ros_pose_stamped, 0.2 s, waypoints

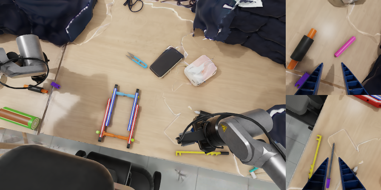R 259 -299 123, -13 22 -97, 86 50 0, 22. L 367 405 52, 2 44 -90, 82 50 27, 41. Camera 189 -120 911, 21 6 -98, 26 -97 0
right_pose: {position: {x: 0.2587, y: -0.2990, z: 0.1235}, orientation: {x: -0.494, y: -0.860, z: -0.062, w: 0.110}}
right_gripper: {position: 0.0221}
left_pose: {position: {x: 0.3672, y: 0.4047, z: 0.0525}, orientation: {x: -0.456, y: -0.860, z: -0.205, w: 0.096}}
left_gripper: {position: 0.0413}

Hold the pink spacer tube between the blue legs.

right_pose: {position: {x: 0.2586, y: -0.2989, z: 0.1235}, orientation: {x: -0.494, y: -0.860, z: -0.063, w: 0.111}}
right_gripper: {position: 0.0229}
left_pose: {position: {x: 0.3705, y: 0.4171, z: 0.0521}, orientation: {x: -0.530, y: -0.813, z: -0.214, w: 0.109}}
left_gripper: {position: 0.0424}
